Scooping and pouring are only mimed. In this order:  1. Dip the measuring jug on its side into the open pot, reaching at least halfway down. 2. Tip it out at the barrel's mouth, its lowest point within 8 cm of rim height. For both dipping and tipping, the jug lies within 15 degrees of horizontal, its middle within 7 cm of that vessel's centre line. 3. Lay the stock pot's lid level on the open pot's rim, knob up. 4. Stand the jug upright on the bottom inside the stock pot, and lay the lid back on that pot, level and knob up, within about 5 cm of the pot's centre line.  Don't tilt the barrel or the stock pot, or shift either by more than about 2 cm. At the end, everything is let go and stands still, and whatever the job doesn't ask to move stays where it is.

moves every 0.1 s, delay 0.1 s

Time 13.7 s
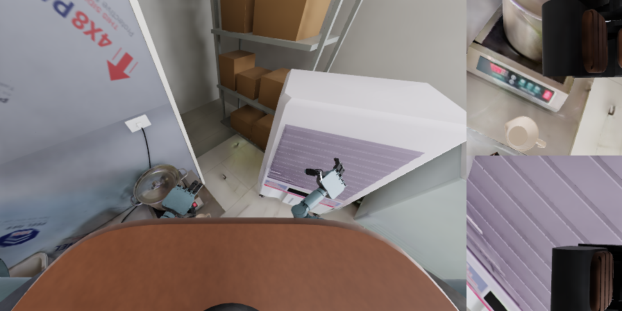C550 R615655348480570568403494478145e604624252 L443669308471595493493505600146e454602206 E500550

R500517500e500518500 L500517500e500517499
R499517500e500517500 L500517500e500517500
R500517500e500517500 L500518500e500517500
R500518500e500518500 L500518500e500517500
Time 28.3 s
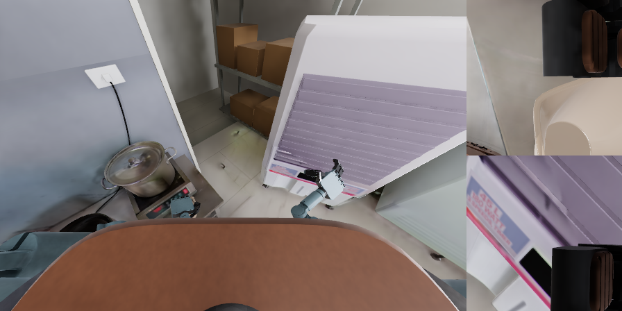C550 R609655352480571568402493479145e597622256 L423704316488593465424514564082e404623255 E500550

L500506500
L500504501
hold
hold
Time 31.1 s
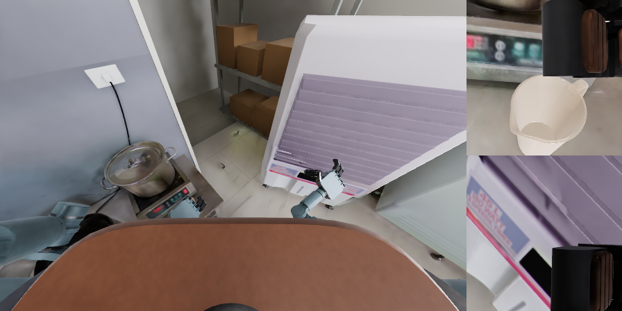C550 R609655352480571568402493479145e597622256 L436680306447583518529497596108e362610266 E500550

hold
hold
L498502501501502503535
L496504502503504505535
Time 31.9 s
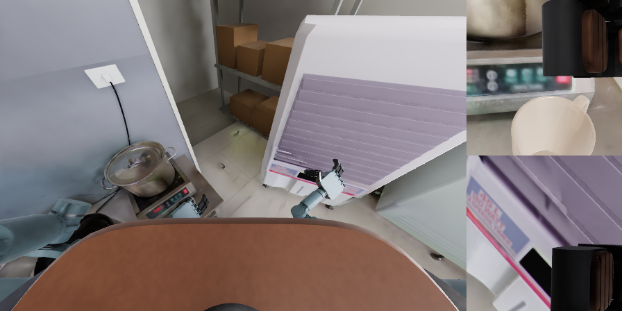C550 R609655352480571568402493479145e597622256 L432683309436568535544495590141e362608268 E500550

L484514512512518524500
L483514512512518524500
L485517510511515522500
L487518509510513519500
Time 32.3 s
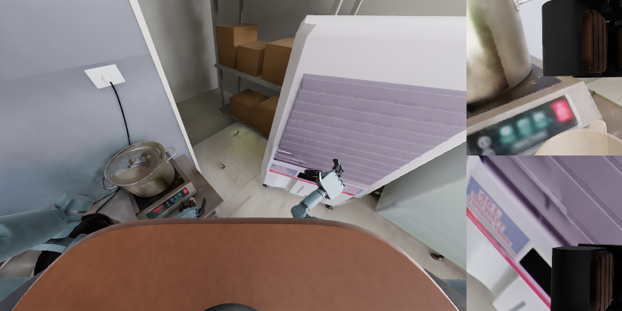C550 R609655352480571568402493479145e597622256 L424690315431528566569501572141e363607271 E500550

L491522506506510513500
L494525504504507509500
L497523502503504505500
L499521500
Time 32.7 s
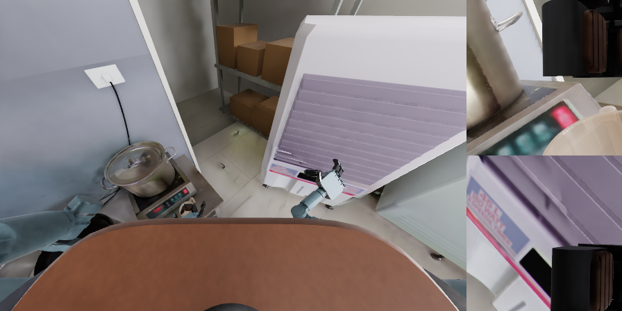C550 R609655352480571568402493479145e597622256 L421701317436514576577507564141e367610270 E500550

L500515500
L501509499
L501504499
L501501500
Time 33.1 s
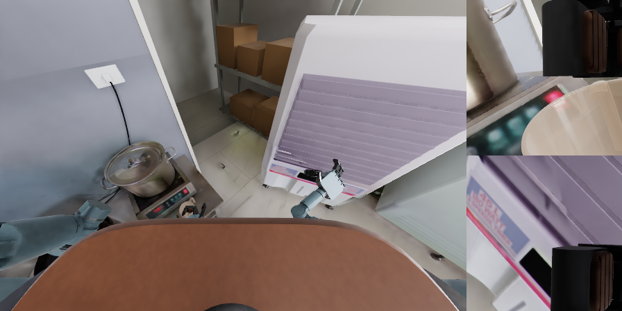C550 R609655352480571568402493479145e597622256 L421705317436513576577507564141e371613269 E500550

hold
hold
hold
L500500500500500501460
L500500500500500501460
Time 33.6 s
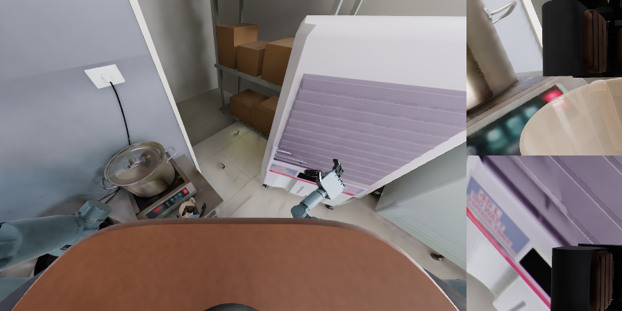C550 R609655352480571568402493479145e597622256 L421705317436512576577508563109e371613269 E500550

L501500501500500500460
L502500502500500500460
L502500502501500500460
L503500502501500501460
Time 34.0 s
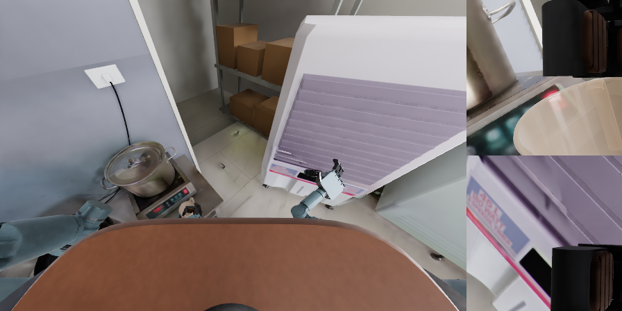C550 R609655352480571568402493479145e597622256 L421705317436513576577507564083e372613269 E500550

L502498501500500501460
L502496501
L500486501500499499490
L498477500500498497490
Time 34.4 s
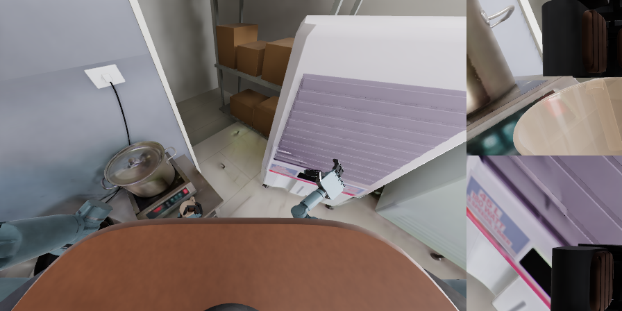C550 R609655352480571568402493479145e597622256 L422703317436512576577507563083e370612269 E500550

L491466497499494491490
L486457494499491487490
L480450492499488482490
L476446489499485476490
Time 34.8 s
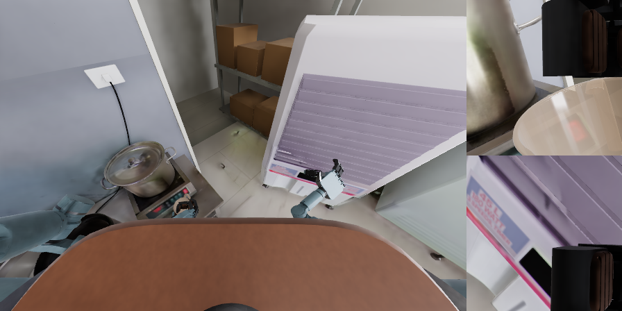C550 R609655352480571568402493479145e597622256 L417684315430528566567493574083e358604269 E500550

L474445488500483474490
L472445488499482474490
L472446487498482474490
L472445487499482473490
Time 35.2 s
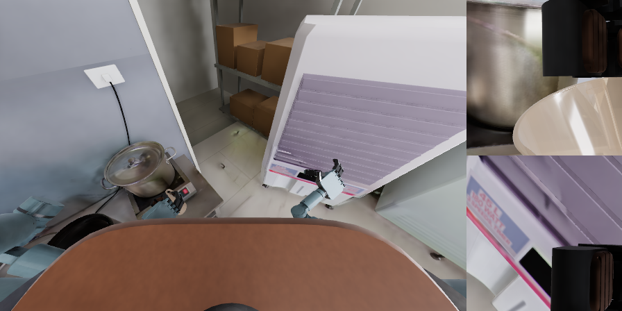C550 R609655352480571568402493479145e597622256 L407662311432555548540473588083e346596265 E500550

L469449486500483475490
L466454485499483477490
L459463484499483480490
L453471484500483483490
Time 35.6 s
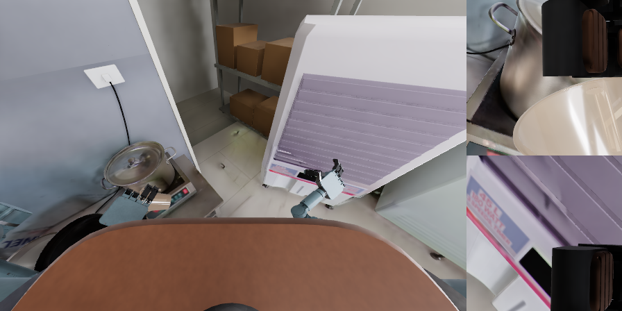C550 R609655352480571568402493479145e597622256 L390638304451582529498465594083e336585257 E500550

L447479483501484487490
L442485481500485490490
L440488481500484490490
L439488482500484491490
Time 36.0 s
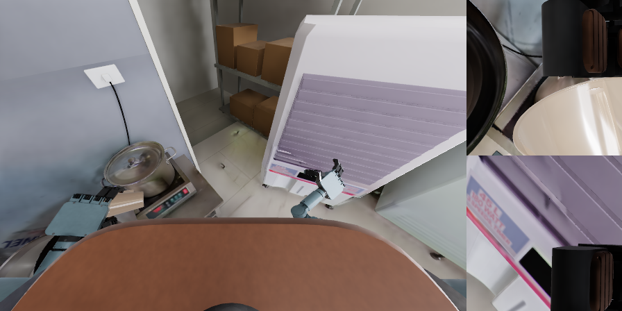C550 R609655352480571568402493479145e597622256 L369630297462590520471468590083e330575251 E500550

L439488481500484491490
L439487481500484491490
L439488482500485491490
L438487482500484492490
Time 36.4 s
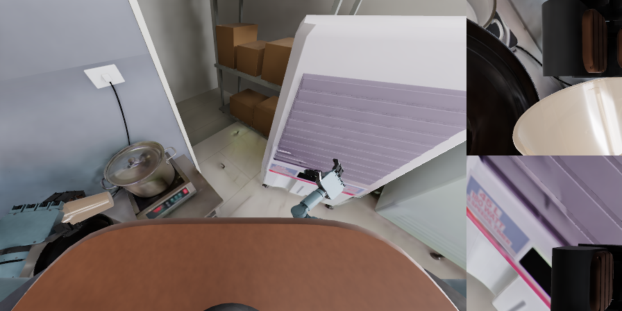C550 R609655352480571568402493479145e597622256 L340624288478597513442476578083e326560246 E500550

L438486481500484492490
L438486481500484491490
L438487482500483492490
L438486482500483492490
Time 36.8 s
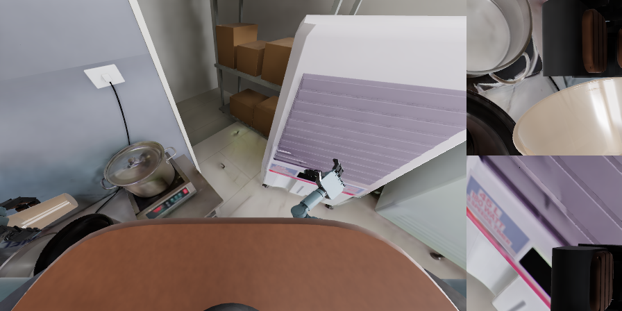C550 R609655352480571568402493479145e597622256 L313618280491599510421487560083e327543241 E500550

L443492482499485491490
L446498482498485490490
L455513483495486489490
L464526485492488489490
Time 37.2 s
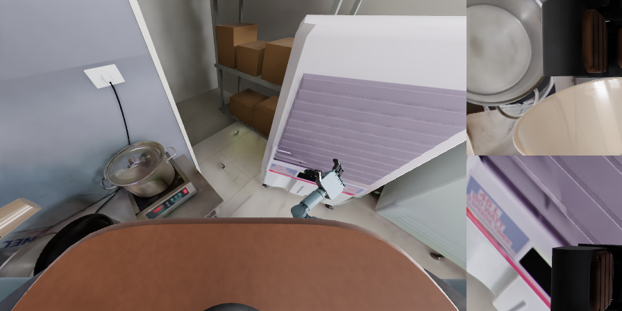C550 R609655352480571568402493479145e597622256 L291619273507600506409504541083e329533237 E500550

L473541487490490487490
L480552488488492486490
L487549490489493488490
L490541492491494490490
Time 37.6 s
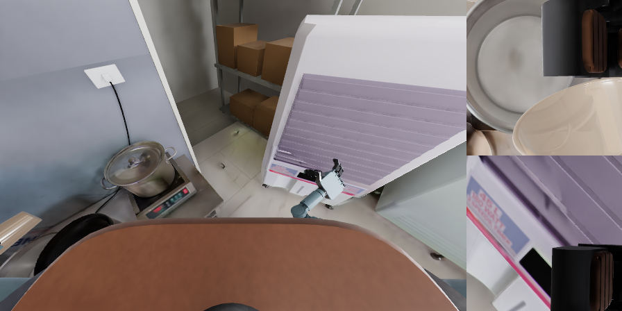C550 R609655352480571568402493479145e597622256 L281639267527596492407528526083e328536237 E500550

L493529495494496493490
L496518497496498496490
L499509498
L500503500
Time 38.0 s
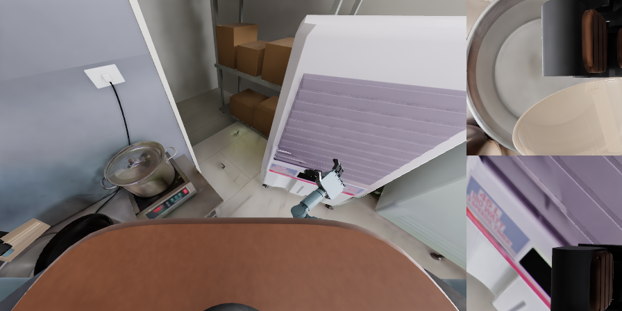C550 R609655352480571568402493479145e597622256 L279648266534593487409536520083e327540239 E500550

hold
hold
hold
L501507495500499499490
L500513491500498497490
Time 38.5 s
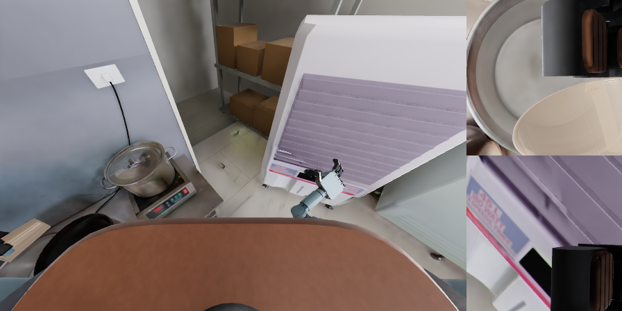C550 R609655352480571568402493479145e597622256 L279649265535593488409537519083e327543240 E500550

L499524483500497494490
L498533476501496493490
L500543472499496492490
L500548472499496492490
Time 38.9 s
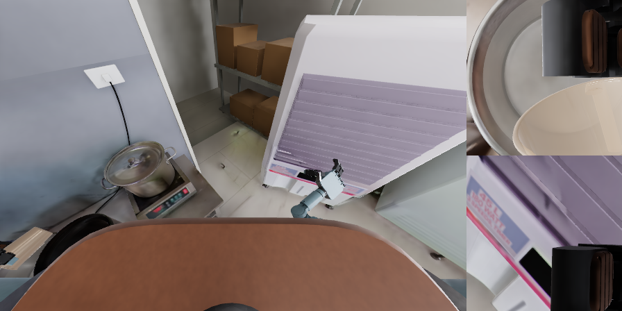C550 R609655352480571568402493479145e597622256 L277659258544590492412544515083e326553243 E500550

L500545479499497494490
L501542484498498496490
L501537492
L501534497
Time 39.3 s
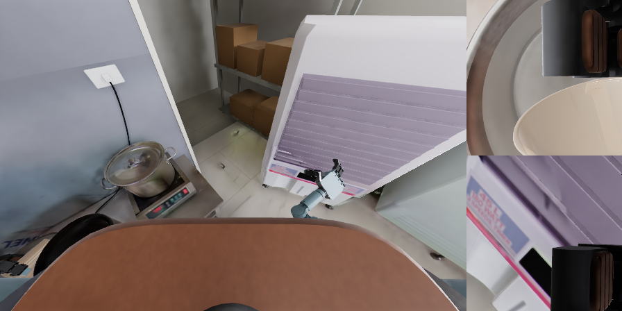C550 R609655352480571568402493479145e597622256 L277679250551586493415552511083e329575243 E500550

L502529499
L502525499
L501517499
L501511499
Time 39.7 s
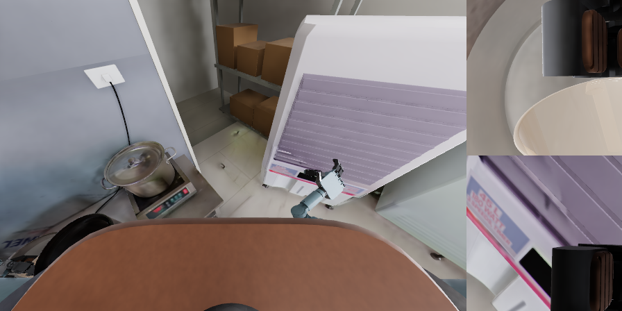C550 R609655352480571568402493479145e597622256 L277690250551586493415552511082e333586241 E500550

L500506499
hold
hold
hold
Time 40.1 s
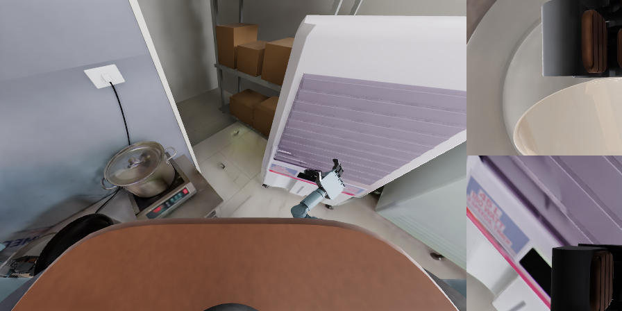C550 R609655352480571568402493479145e597622256 L277691250551586493415552511082e334587241 E500550

hold
L500495501499502501490
L499491501498504501490
L498482502495507502490
L497474502493510503490
L494465504492512504490
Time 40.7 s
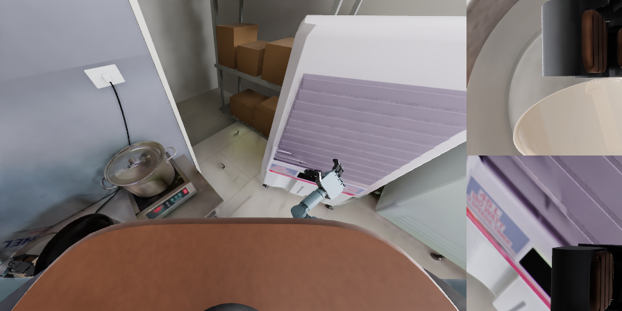C550 R609655352480571568402493479145e597622256 L277685250548586483415550515082e331581243 E500550

L494461503489515505490
L495457504490516505490
L497456504490516505490
L503452501491516507490
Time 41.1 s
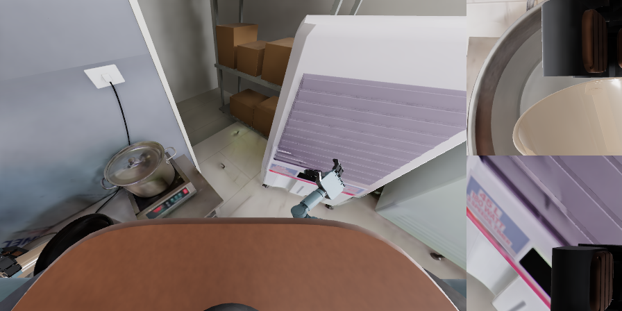C550 R609655352480571568402493479145e597622256 L275668251535584459417548528082e327560245 E500550

L508449500494517508490
L515446497495517509490
L520443493496518511490
L524441492497519510490
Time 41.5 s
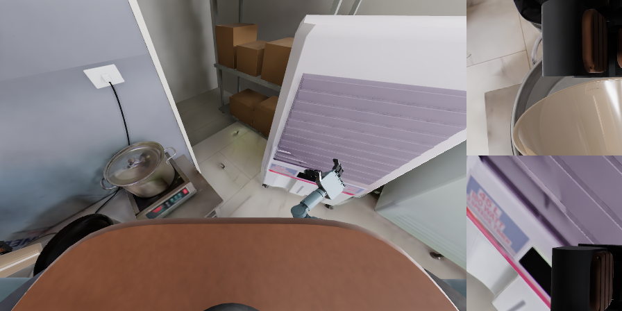C550 R609655352480571568402493479145e597622256 L281646250509581443421541546082e329535238 E500550

L526442490496519511490
L526445491497517510490
L528449493498516507490
L532463500501512499490
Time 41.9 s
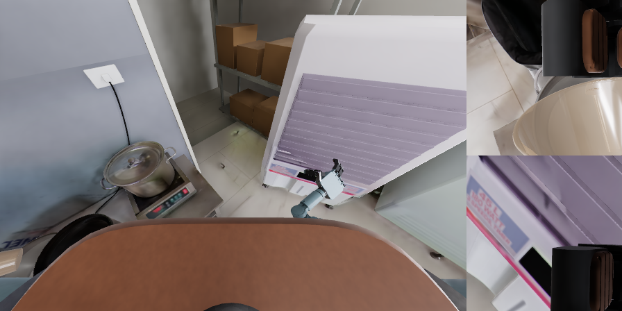C550 R609655352480571568402493479145e597622256 L294619247477578442434531568082e339513233 E500550

L537476508504508492490
L543492517508503484490
L547505525510499476490
L549512528511498473490
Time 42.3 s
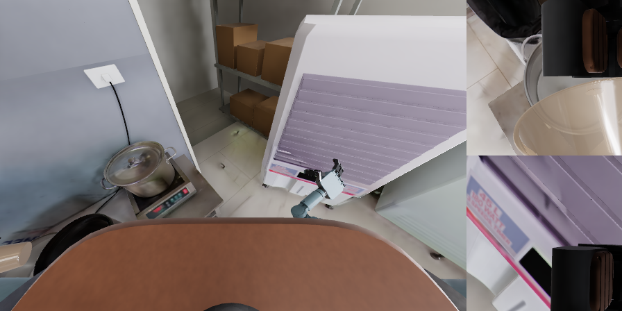C550 R609655352480571568402493479145e597622256 L311614253491586451444537575082e344508233 E500550

L550515530512496471490
L543514526511496475490
L536512522509497480490
L525509516506498486490
